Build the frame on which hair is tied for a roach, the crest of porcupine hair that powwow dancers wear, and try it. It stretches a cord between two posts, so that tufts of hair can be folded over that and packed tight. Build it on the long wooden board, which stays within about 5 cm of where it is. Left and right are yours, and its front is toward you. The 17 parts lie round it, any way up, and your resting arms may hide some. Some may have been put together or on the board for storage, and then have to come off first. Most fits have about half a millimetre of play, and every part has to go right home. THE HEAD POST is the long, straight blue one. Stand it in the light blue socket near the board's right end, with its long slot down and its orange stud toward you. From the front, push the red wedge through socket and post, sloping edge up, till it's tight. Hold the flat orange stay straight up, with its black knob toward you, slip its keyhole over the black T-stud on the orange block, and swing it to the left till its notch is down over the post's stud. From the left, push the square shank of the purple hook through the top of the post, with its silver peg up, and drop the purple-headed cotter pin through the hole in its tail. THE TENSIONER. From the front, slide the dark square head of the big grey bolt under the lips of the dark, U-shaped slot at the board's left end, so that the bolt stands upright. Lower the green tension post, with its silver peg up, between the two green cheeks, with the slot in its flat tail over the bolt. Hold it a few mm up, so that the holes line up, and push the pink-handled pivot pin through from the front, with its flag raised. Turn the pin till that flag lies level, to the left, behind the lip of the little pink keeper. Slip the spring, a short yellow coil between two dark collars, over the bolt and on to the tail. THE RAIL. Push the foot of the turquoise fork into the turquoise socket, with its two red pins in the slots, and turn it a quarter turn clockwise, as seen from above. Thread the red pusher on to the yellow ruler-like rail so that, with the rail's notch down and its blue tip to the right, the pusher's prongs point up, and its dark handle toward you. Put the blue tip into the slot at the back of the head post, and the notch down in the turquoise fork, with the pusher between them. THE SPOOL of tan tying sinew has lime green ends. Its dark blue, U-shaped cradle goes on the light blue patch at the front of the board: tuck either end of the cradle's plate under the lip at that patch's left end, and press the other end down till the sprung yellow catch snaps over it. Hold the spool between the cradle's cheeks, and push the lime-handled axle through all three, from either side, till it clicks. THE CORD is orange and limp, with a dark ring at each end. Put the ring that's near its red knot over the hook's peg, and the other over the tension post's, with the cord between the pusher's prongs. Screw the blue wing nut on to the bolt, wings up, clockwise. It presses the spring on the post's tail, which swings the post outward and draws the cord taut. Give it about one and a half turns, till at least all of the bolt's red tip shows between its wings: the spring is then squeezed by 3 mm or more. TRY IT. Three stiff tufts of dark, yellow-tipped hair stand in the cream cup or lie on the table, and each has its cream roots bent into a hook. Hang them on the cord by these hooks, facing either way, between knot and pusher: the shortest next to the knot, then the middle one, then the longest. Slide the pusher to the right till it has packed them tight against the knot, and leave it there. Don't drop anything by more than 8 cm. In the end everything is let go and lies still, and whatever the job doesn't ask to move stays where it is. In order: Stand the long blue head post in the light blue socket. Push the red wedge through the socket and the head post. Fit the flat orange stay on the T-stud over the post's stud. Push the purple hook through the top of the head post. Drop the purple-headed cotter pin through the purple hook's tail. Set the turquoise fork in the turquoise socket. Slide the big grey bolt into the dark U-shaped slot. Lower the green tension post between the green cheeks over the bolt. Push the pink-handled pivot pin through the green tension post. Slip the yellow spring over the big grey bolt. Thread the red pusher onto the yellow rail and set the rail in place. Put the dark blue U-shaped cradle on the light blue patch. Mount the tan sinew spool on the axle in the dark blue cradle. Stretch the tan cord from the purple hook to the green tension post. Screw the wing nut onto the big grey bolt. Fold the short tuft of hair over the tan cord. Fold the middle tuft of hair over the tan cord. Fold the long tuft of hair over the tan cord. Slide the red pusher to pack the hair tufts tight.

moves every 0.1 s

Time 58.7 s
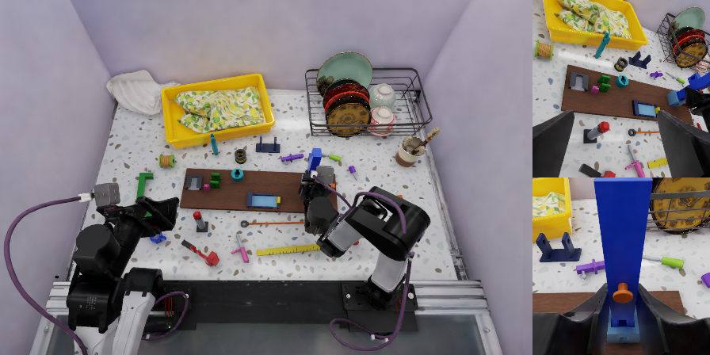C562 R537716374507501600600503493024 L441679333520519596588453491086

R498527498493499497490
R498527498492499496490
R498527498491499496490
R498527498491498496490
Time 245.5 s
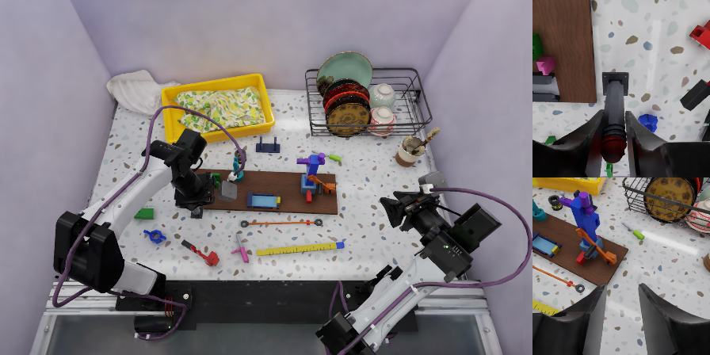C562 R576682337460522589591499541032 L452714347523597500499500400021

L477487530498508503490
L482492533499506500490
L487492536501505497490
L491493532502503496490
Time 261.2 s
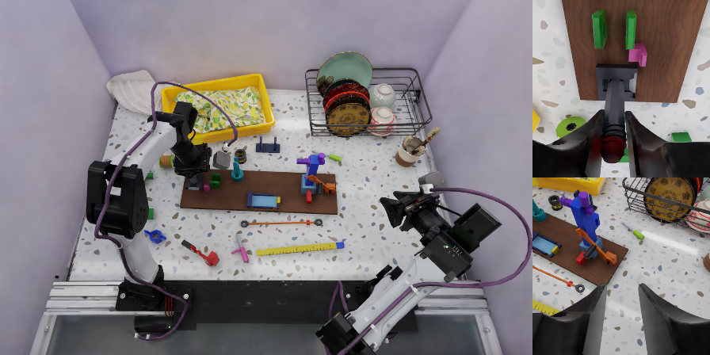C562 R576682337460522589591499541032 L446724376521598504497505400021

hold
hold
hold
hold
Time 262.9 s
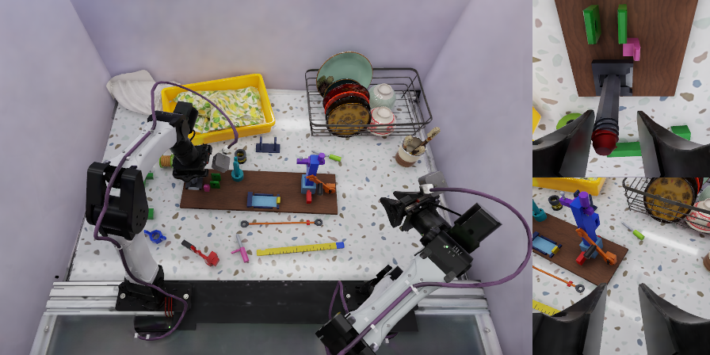C562 R576682337460522589591499541032 L445722375519598503494504400044

L493462505503497498500
L496473501502498498500
L498487496
L499494497
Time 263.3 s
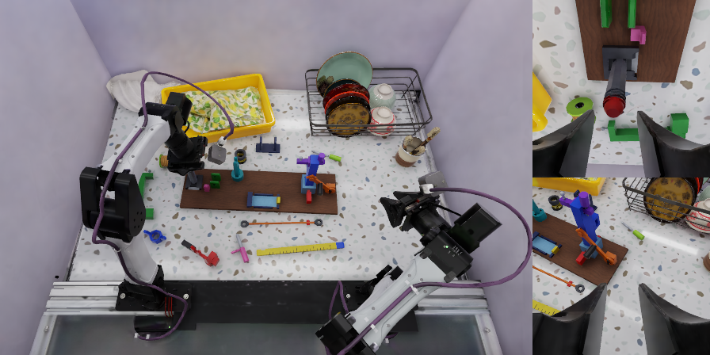C562 R576682337460522589591499541032 L443715376520598506496507400044

L500494499
L500494501
L500494502
L500495502
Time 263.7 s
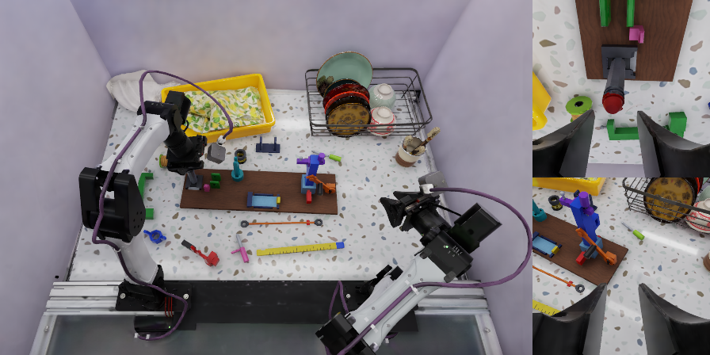C562 R576682337460522589591499541032 L443714376521598506496506400044

hold
hold
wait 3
L494500497497494503500
L488499493494487505500
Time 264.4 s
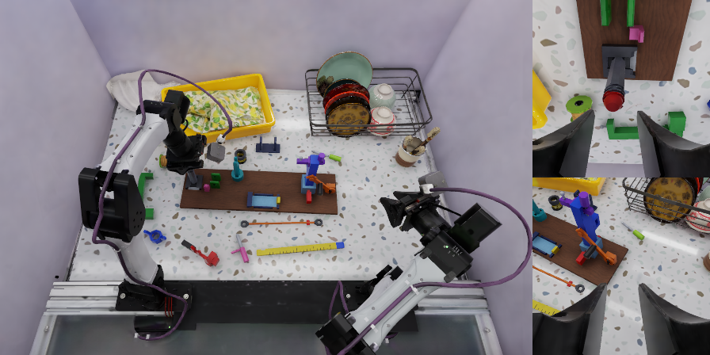C562 R576682337460522589591499541032 L443713376521598505498506400044

L481498492492481508500
L475499492491476510500
L470503491489474512500
L468507490488473513500
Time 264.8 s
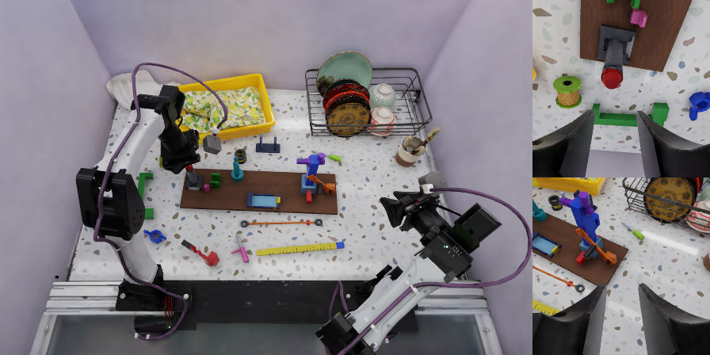C562 R576682337460522589591499541032 L438710375516599504517502401044

L467508489488473513500
L467508488489473513500
L466508488490473513500
L466508488491473513500
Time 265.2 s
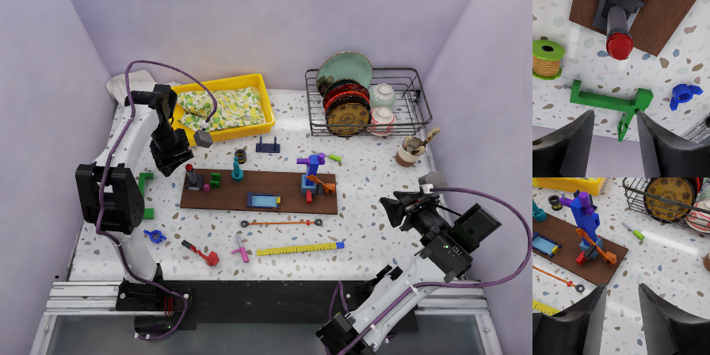C562 R576682337460522589591499541032 L431710372508600500537497407044

L465509488491473513500
L465510488492472512500
L466510489492472512500
L466510489493472511500
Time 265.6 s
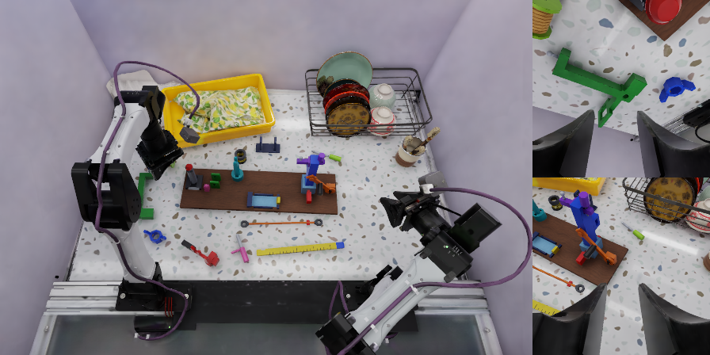C562 R576682337460522589591499541032 L421711369501600495563496422044

L468511490493472511500
L469511490493472511500
L470511490494472511500
L471512491494472510500
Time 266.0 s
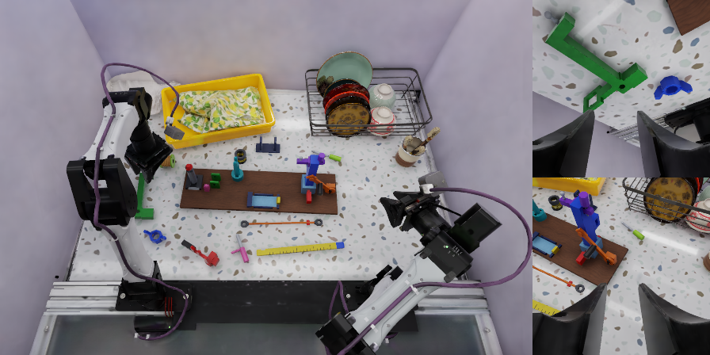C562 R576682337460522589591499541032 L414712367497600491581497441044

L472512491494472510500
L473513492494472510500
L476515493494472510500
L477515493494472510500
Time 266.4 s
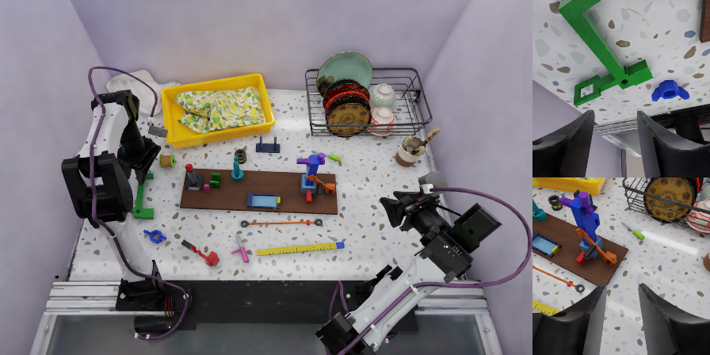C562 R576682337460522589591499541032 L407715365495599487594500465044

L480517494493471510500
L482518495493471510500
L488522495491471511500
L493525494489471511500
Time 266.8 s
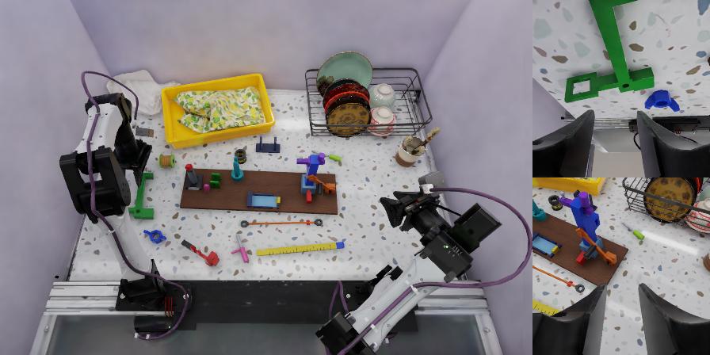C562 R576682337460522589591499541032 L404719365494598481599504491044

L498524496488478510500
L500522496489485509500
L501518496490491508500
L501514495491495507500
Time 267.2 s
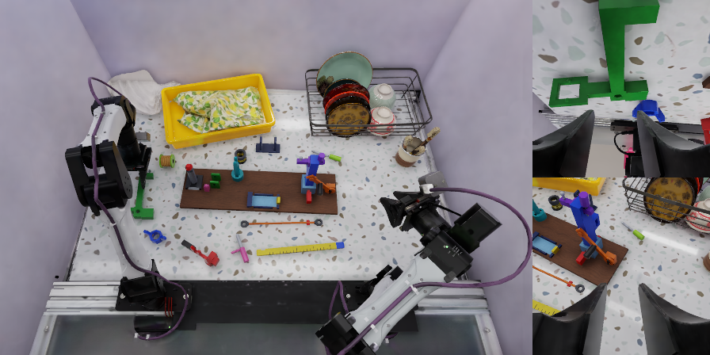C562 R576682337460522589591499541032 L405724365494596474599508506044

L501512496492497506500
L502513496491498506500
L502513496491499505500
L502513496491499505500
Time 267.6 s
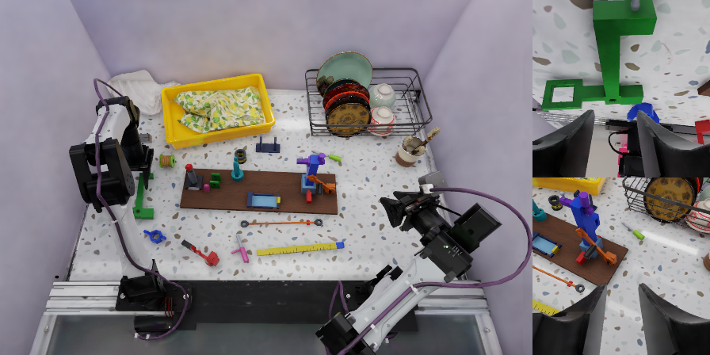C562 R576682337460522589591499541032 L406727365494595470599509509044

L500510495492500505500
L498507494493500505500
L497505494494501505500
L497504494495501505500
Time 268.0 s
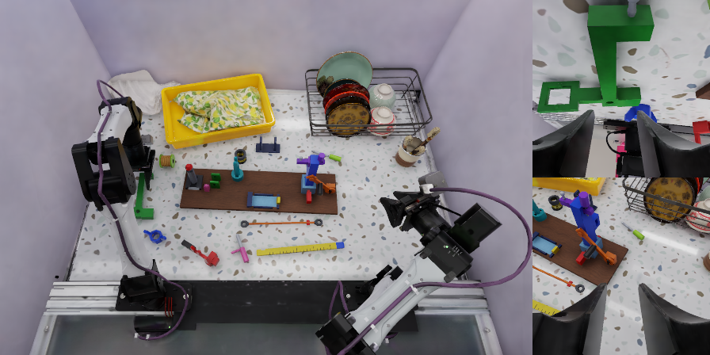C562 R576682337460522589591499541032 L407728365494595469599510510044

L497504494495501505500
L497504494495501505500
L497505495495501504500
L498504495495501503500
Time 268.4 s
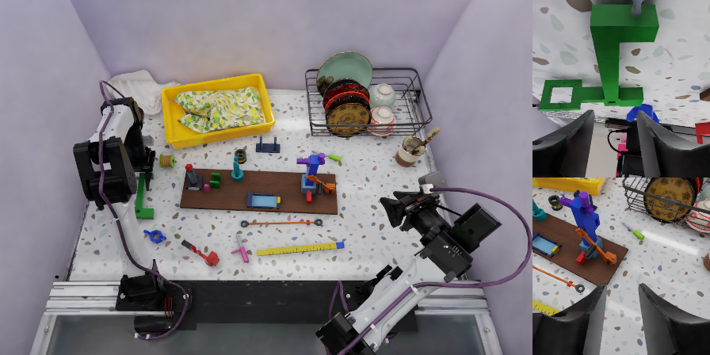C562 R576682337460522589591499541032 L406729365491594467599513509044

L498503496497500502500
L499500498
hold
hold
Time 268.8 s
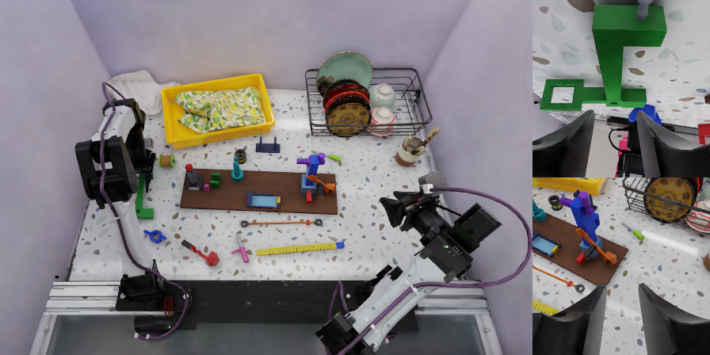C562 R576682337460522589591499541032 L406729364489593464598515509044

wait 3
L497508500
L494516499501501500500
L493519499
L494523497
L493522497
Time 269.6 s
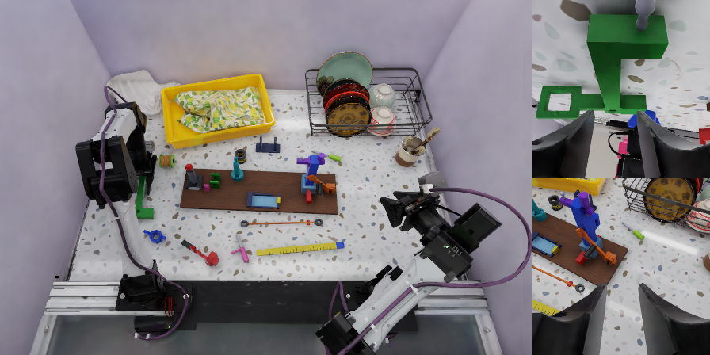C562 R576682337460522589591499541032 L406733363489593464598515509044

L493521496
L492517497
L493514497
L493512497500501500500
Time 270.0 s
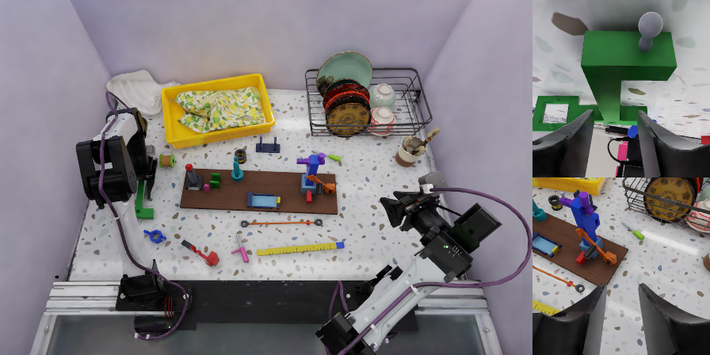C562 R576682337460522589591499541032 L405737362489593464598515509044

L494512494
L494511493
L495511493499501499500
L495508495
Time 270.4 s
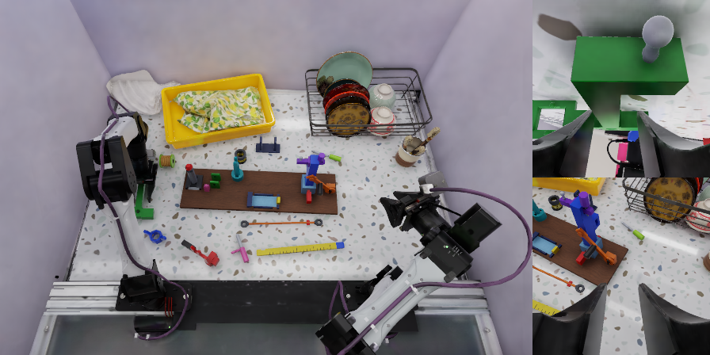C562 R576682337460522589591499541032 L405739360489592463598516509044

L495505499
L495505499
L495504499
L495504498
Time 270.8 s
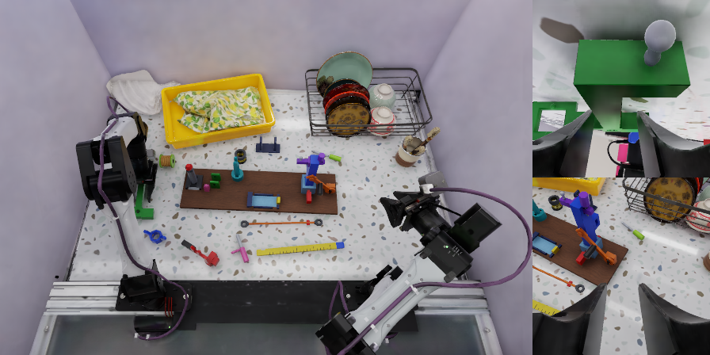C562 R576682337460522589591499541032 L405739360489592463598515509044

L496504498
L497503499
hold
hold
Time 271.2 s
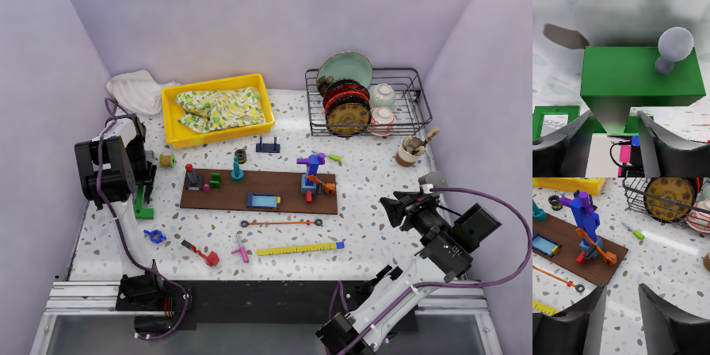C562 R576682337460522589591499541032 L404740360489592463599515508044

hold
L500499500500500501462
L500499500500500501462
L500499500500500501474
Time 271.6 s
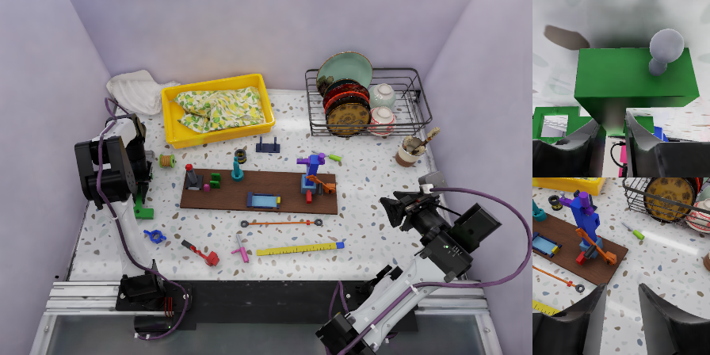C562 R576682337460522589591499541032 L404740360489592463599515507018

L500499500500500501490
L500499500500500501489
L500499500500500501489
hold
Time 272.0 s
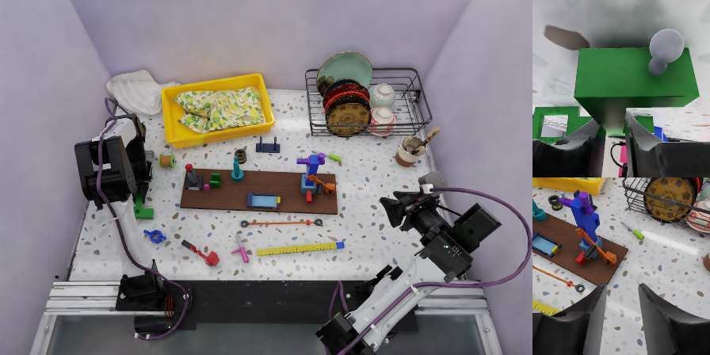C562 R576682337460522589591499541032 L404740360489592463599515507018

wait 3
L500487500501500499490
L500474501502500498490
L500466508510500498490
L501458515517501497490
L502450520524502497490
L504449522528503496490
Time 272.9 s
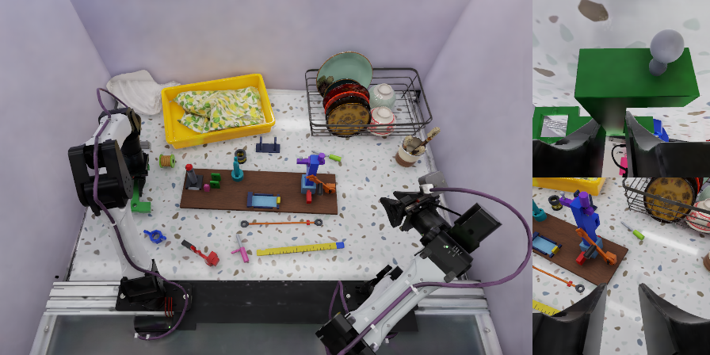C562 R576682337460522589591499541032 L403731364487597477598515509018

L507454519528504495490
L510459515526505495490
L513463514526506495490
L514463515527506496490
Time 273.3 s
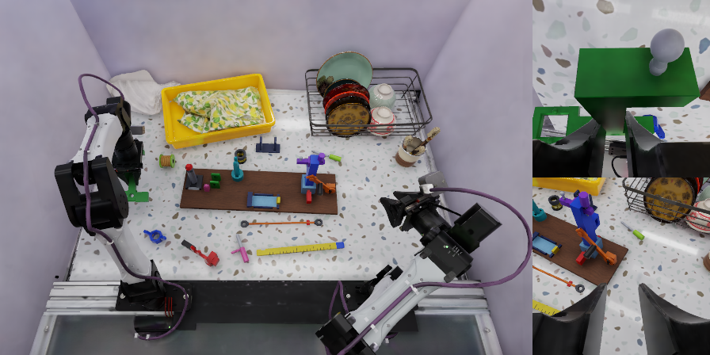C562 R576682337460522589591499541032 L404719366487599501599513509018

L517463515528507498490
L520462516530507500490
L526464514530507501490
L532466513531506502490
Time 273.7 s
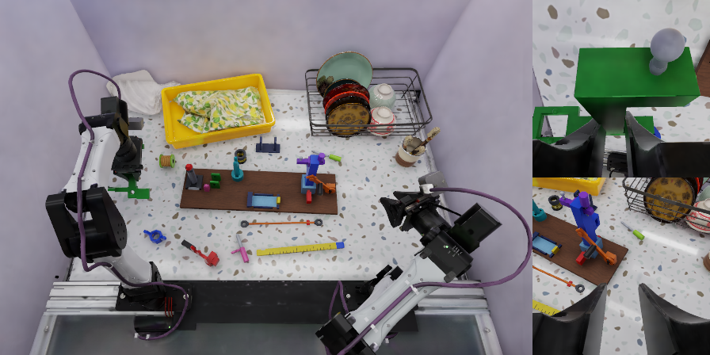C562 R576682337460522589591499541032 L409710365485596524599514507018

L539469511531505502490
L542472511531502501490
L533476513526500501490
L533475516526499499490
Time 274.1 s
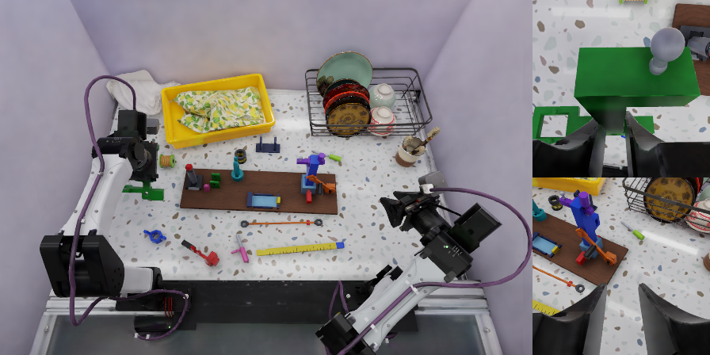C562 R576682337460522589591499541032 L420705362485589542599515503018

L535475518526499499490
L533476517525499498490
L539471519527501496490
L539466523530501495490
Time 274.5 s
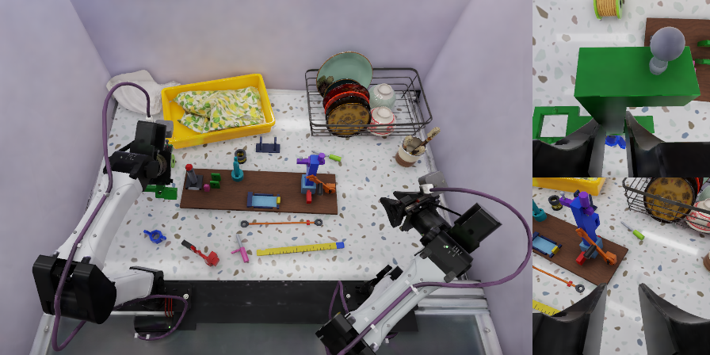C562 R576682337460522589591499541032 L430702361486582555599516502018

L532469524527500495490
L536467526529501493490
L538464529531501491490
L530467528528500491490
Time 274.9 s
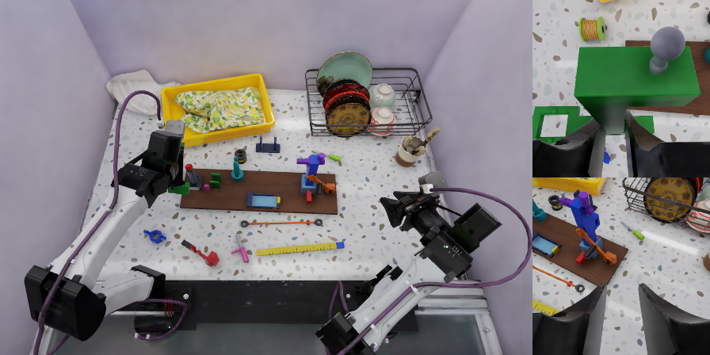C562 R576682337460522589591499541032 L441699362489570571599514501018

L536465529530501490490
L539463531532501488490
L544467529534502487490
L550470526535504486490
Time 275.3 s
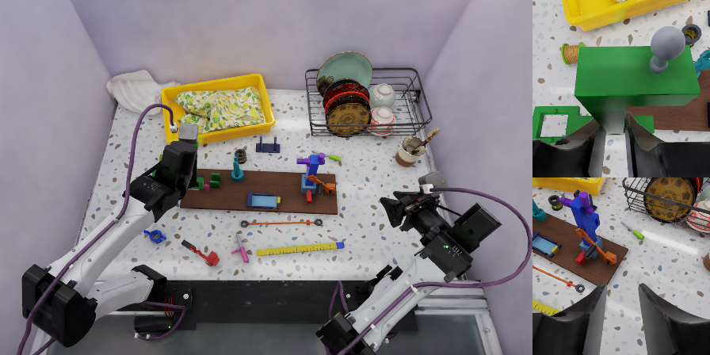C562 R576682337460522589591499541032 L449698365494559580599512498018

L544475523531503485490
L539477521528503486490
L529477525523502486490
L523478528519502488490
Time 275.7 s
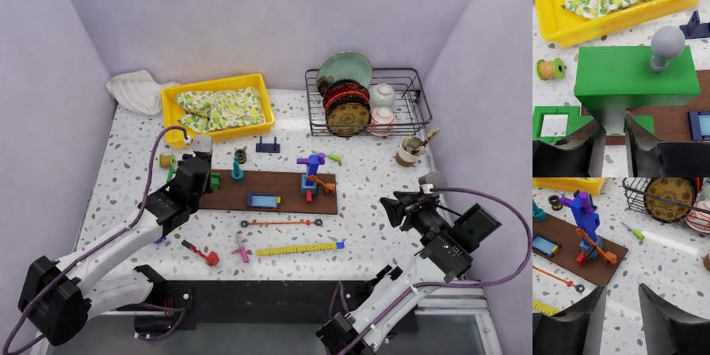C562 R576682337460522589591499541032 L459702366502546589599508494018

L518479532515501489490
L516482533513501491490
L513484531511501492490
L512481526511502492490
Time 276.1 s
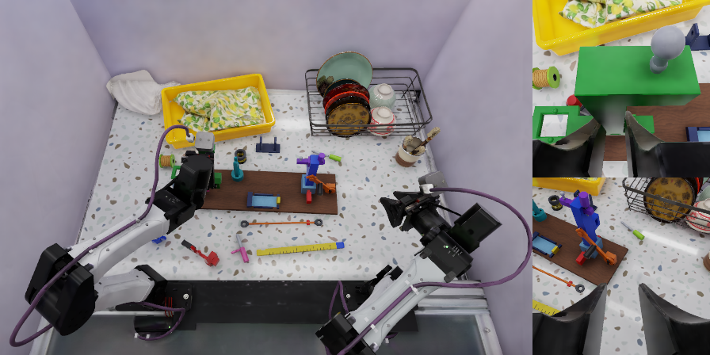C562 R576682337460522589591499541032 L460704370501544590600507496018

L513480523511503492490
L513480522510503493490
L512483522509503493490
L510486521508503494490
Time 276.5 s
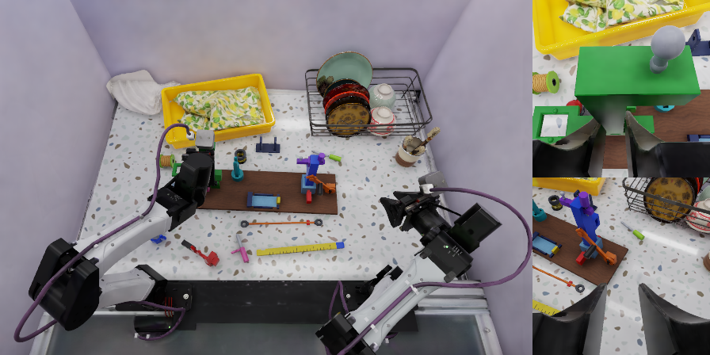C562 R576682337460522589591499541032 L460704373501542591600506496018

L510487520507502494490
L510488518507503495490
L511488516506503495490
L511488514506503495490
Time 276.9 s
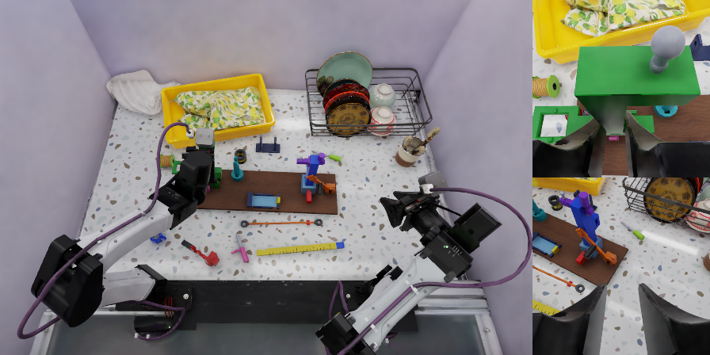C562 R576682337460522589591499541032 L460704375500541591600506497018

L511488513506503495490
L511488513505503494490
L510487513505503494490
L510487511505503494490
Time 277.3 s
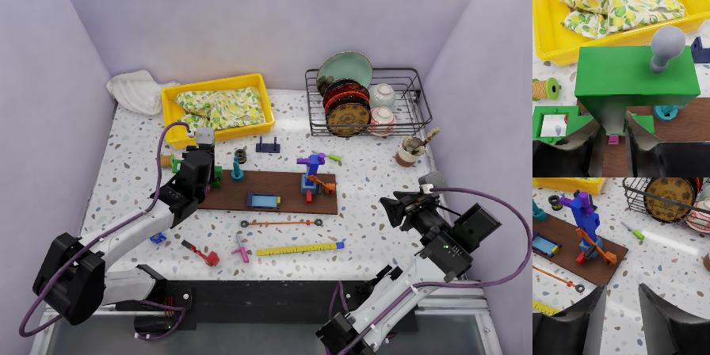C562 R576682337460522589591499541032 L460704376501540592600506497018

L509487509505503495490
L509488507504502496490
L507488505504502497490
L505489504503500497490
